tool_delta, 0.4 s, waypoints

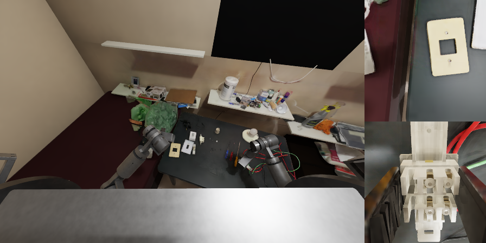R 450 880 298, 23 97 1, 75 -18 63, 31. L -120 723 421, 9 91 40, 98 0 -22, 96. Base. Camera 953, 0 79 61, 100 0 0

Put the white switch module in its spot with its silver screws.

R571425476510501547470 L500500500 B500500500
